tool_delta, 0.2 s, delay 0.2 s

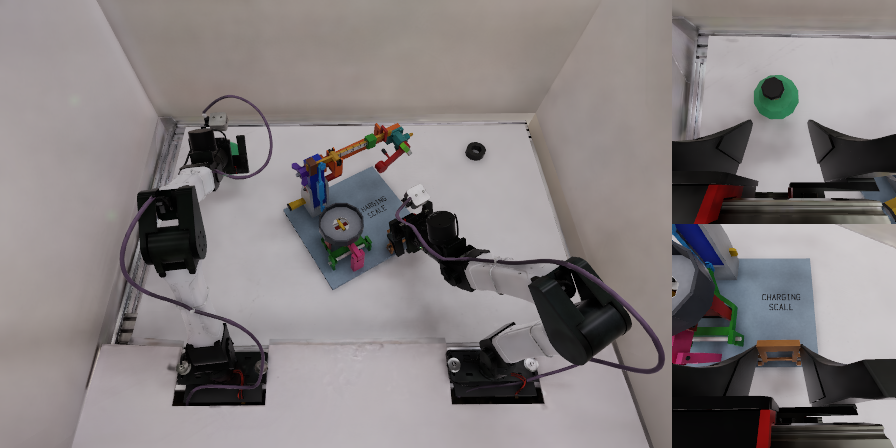R 155 877 493, -46 46 76, 86 0 51, 64. L -318 876 713, -3 57 82, 100 -1 4, 92. Camera 950, -1 87 50, 100 1 0

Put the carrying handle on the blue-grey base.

R495499505500479500496 L500500500500500500501
